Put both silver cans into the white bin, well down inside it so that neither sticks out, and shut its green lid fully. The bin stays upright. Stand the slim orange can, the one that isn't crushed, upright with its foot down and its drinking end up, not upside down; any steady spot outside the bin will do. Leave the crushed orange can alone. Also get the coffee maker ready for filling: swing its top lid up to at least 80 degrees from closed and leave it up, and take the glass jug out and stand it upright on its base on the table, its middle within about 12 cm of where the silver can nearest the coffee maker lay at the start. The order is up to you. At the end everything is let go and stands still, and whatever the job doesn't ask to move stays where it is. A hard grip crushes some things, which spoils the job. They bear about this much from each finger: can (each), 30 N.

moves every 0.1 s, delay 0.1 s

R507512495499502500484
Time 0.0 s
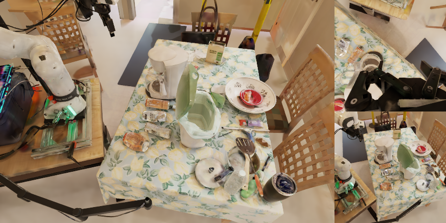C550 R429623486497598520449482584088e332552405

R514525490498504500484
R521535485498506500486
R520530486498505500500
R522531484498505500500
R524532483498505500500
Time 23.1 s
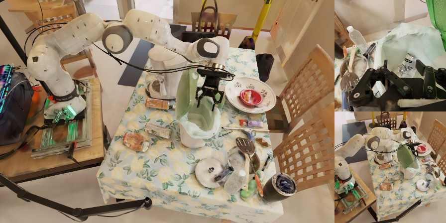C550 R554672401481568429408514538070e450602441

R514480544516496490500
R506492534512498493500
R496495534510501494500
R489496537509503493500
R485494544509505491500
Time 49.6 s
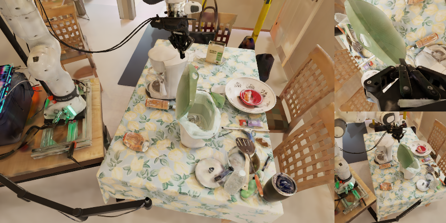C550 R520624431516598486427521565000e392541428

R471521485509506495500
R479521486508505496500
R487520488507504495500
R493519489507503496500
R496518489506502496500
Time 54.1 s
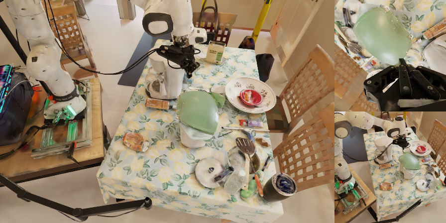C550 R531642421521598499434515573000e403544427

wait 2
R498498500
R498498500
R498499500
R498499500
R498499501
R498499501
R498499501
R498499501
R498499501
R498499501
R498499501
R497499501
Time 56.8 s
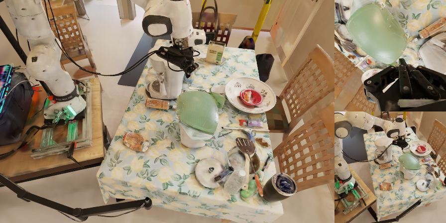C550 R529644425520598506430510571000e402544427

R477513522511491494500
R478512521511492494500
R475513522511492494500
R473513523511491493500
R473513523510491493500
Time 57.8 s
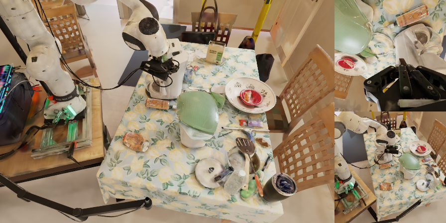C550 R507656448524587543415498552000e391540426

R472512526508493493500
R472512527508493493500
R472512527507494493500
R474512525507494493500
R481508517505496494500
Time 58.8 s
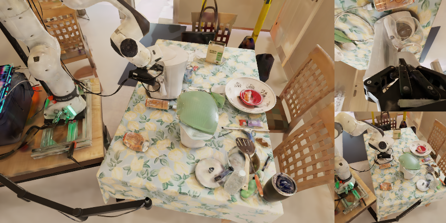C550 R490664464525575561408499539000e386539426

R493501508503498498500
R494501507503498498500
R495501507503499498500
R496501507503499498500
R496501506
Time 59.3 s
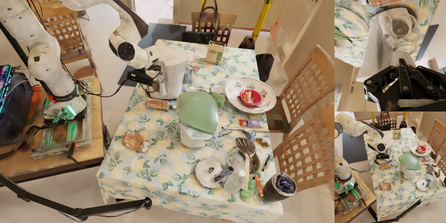C550 R487666468525572565407499536000e385539426

R498500503
hold
R501498501
R502498500
R502498500
R502498500
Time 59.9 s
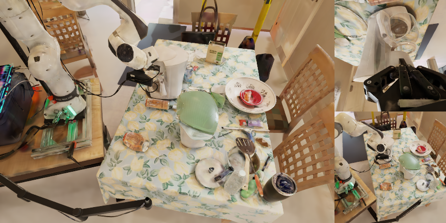C550 R486666469525571566407500536000e385539426

hold
hold
hold
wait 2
R504502506
R507504514500499500500
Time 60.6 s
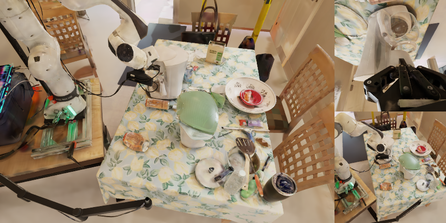C550 R486666469525571566407500536000e385539426

R510505519
R512506520
R513505516
R513504512
R511500506
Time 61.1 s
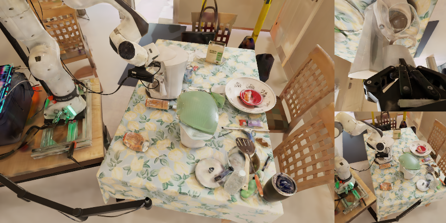C550 R487664476524569568406500534000e386539427

R510497502497502501500
R508493500497502501500
R507488500497502502500
R506482501498501502500
R506478501
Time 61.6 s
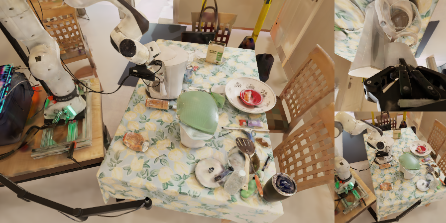C550 R488663476525569568406500534000e385539427

R505472505499505501500
R504468509500509500500
R509457514500512500500
R512449518501513500500
R518445513501514500500
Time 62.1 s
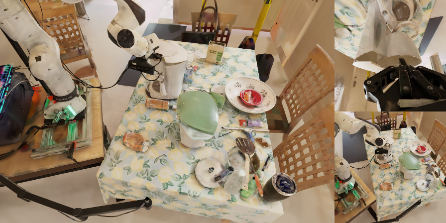C550 R490652478529569566408500540000e379538425

R523444507501515500500
R531447500501515500500
R537451496500515500500
R544458493500515500500
R550463492500515500500
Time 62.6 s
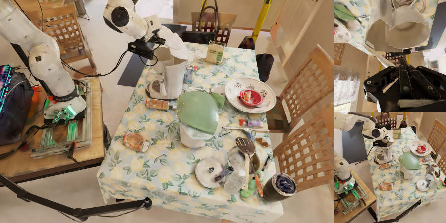C550 R500630481542566563417500556000e371538423

R553472491500515500500
R556480491499514500500
R550490493499512501500
R552497493498510501500
R552500493498508502500
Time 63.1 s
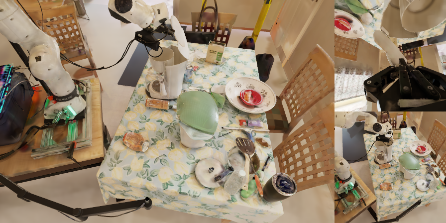C550 R514619478552563558426500567000e374538425

R551502493498507502500
R541504494498506502500
R537506495498504502500
R534507495498503501500
R532507495498503501500
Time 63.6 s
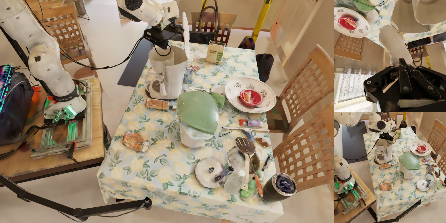C550 R523618477554563556428500570000e382539428

R530507495498502502500
R527507495498502502500
R525507495498502502500
R523507495
R522508496
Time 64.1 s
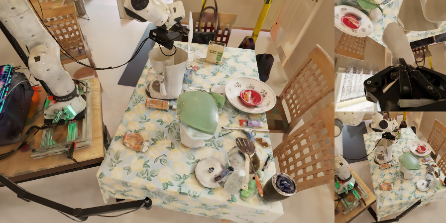C550 R529618476555563555429501570000e387539429

R522508496
R519508496
R516507497
R513507497
R511507498
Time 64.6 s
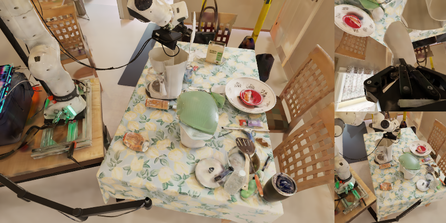C550 R533619476556563554430501571000e390540430

R510507498
R510507498
R509506499
R507505500
R504502501
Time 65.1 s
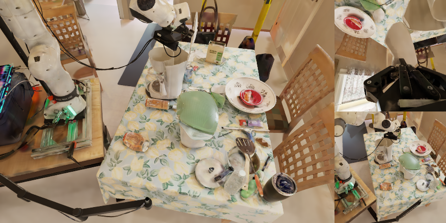C550 R535620475555564553430501571000e391540430

hold
R499498501
R497498501
R497498501
R497499500
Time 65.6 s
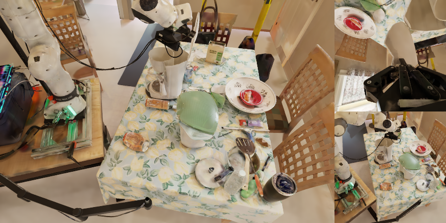C550 R536621475555565553430500571000e393541431

R497499500
R497499499
R497499499
R497499499
R497499500
R497499500
R497500500
R497500499
R497501499
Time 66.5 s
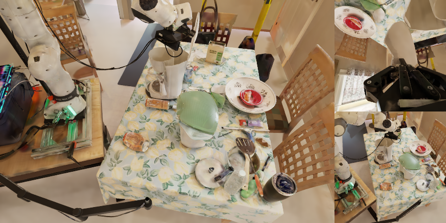C550 R536620476555565553430500571000e393541431

R498501499
hold
hold
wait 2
R497503504498505505500
R494506509496511510500
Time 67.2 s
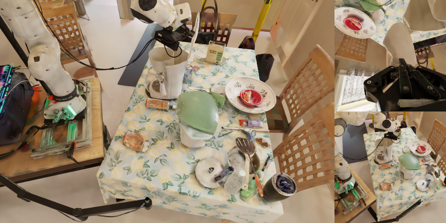C550 R535621475554566553430499572000e392541431

R491508513493515513500
R490507517492518514500
R489507518492520514500
R489507518493521513500
R487508519493521513500
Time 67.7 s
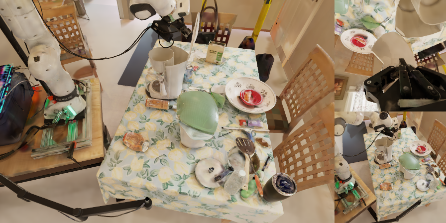C550 R531624480549580536444496583000e391540432

R483509521493520514500
R476511524493519514527
R472511526493519514527
R479506521495514510525
R477507519496512506516
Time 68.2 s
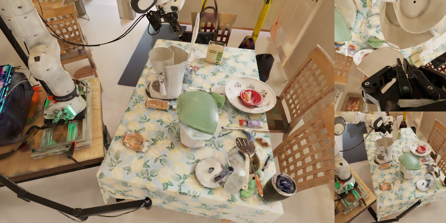C550 R521629487540590516466498594016e390540433

R473509517496511503507
R466513518495511502500
R458516518495510499500
R454516516495510497500
R453516514496510495500
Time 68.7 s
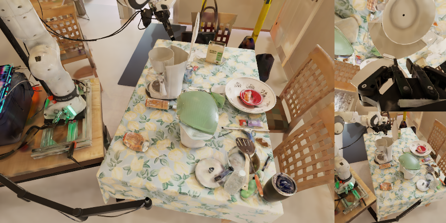C550 R511634493538592504480504598028e387540434

R453516511497509493500
R454517510497509491500
R455518511498508490500
R456520510499508489500
R457521510499508488500
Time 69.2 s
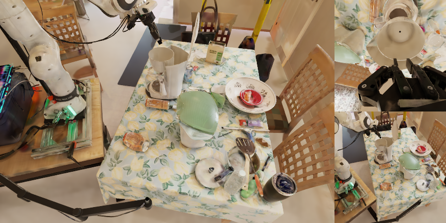C550 R492643496547588491494513599028e378539433

R458522508500508488500
R461524505500509487500
R464527501501509487500
R466528499501509486500
R472531494501510486500
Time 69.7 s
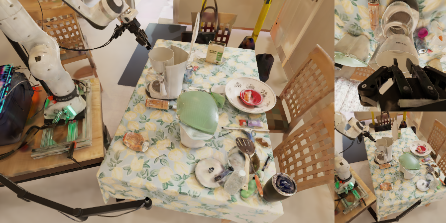C550 R478652497558580484506515599027e373538434

R477533491501511486500
R482534490502510486500
R491539489504510488500
R498543488505509490500
R503543488506508492500
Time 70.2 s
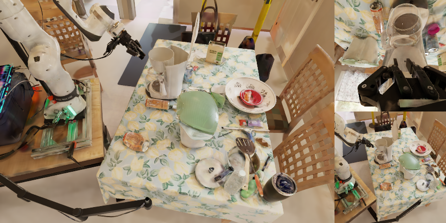C550 R470665489571566475523511597027e375539438

R504536494505506495500
R506531497505505497500
R508526499504504498500
R509523500504503499500
R510521501504502499500
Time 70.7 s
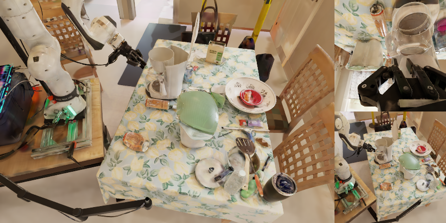C550 R472675483574562473531505595027e384540441

R509519503504502500500
R509517504503502500500
R508516504503502501500
R508515505503501501500
R508515504503501501500
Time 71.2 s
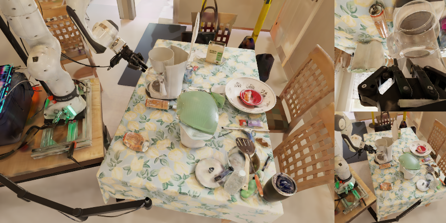C550 R473678480575561473533502594027e389541442

R508515504
R507513505
R506511507
R505510508
R504508509
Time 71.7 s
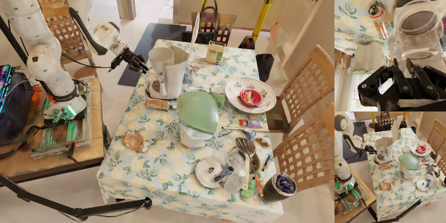C550 R475680479575561473534501594027e392542442

R503508508
R502506506
R500504504
R499501502
R498499502
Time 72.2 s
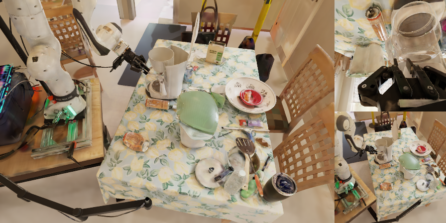C550 R476683481573562473534501594027e395543443

R498498501
R499497501
R499497499
R500497498
R500497498
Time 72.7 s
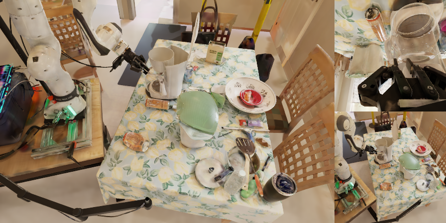C550 R476683482574562473534500594027e396543443

R500497499
R499497499
R499497499
R499498499
R499498499
R498499499
R498500499
R498501499
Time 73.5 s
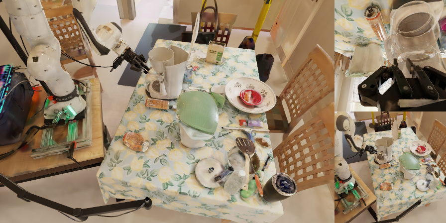C550 R476682482574562474534500594027e395543443

R498501499
hold
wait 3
R506506498501501502500
R511510495502501504500
R514512495502500505500
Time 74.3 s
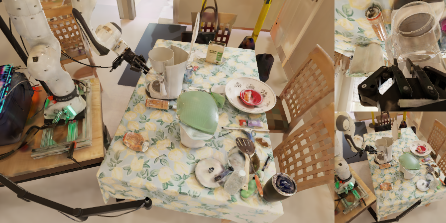C550 R476682481573562473534500594027e395543443

R516515496502500505500
R517516498501499504500
R516517499500499503500
R515518501500499503500
R513517501501500503500
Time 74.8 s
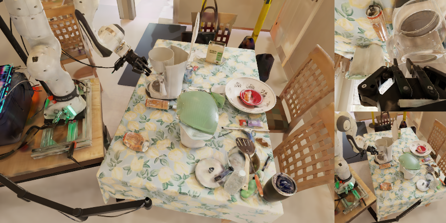C550 R479684478572564474534500594027e397544442

R513517501
R514517501
R513516501
R512515502
R510513502
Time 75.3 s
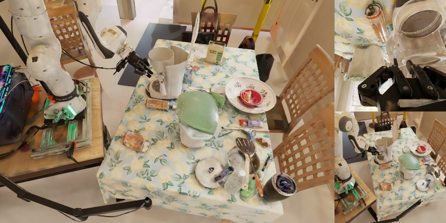C550 R481686478572564474534500594027e400545442

R508512502
R507511502
R507510502
R507510502
R506509502
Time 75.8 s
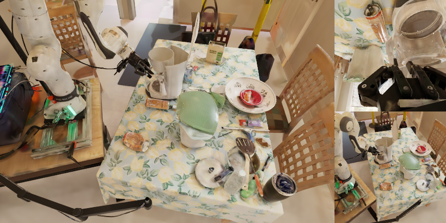C550 R482687478572565474534500594027e402545442

R504508502
R502505502
R500501502
R499499502
R499497501
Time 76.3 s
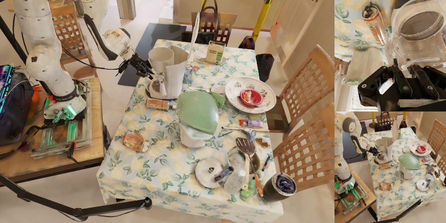C550 R484690478570566474535500594027e406547442

R499497501
R499497500
R499497500
R499497500
R499497499
R499497499
R499497499
R499497498
R499498498
R499498498
R498499498
